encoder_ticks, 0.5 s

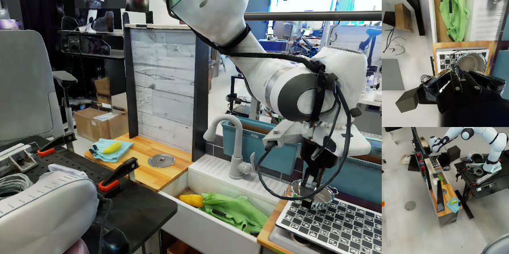R joints -40 66 -1 -67 2 134 47, 567 -478 98, 0 2 -100, 100 3 0, 8. Camera 18 -554 497, 73 56 -40, 61 -80 0
1592,2800,2042,1280,2074,3576,2580,8

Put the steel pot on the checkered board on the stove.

1599,2860,2030,1353,2072,3565,2604,0
